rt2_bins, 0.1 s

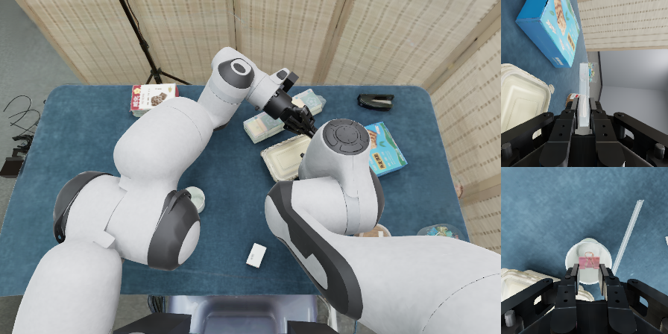R 437 -166 131, 0 0 -100, -72 69 0, 23. L 602 -189 148, -50 -81 -29, -15 -25 96, 12. Camera 244 -36 821, 35 2 -94, 6 -100 0

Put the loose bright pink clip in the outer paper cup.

0 129 128 123 128 128 128 254 128 128 128 128 128 128 255
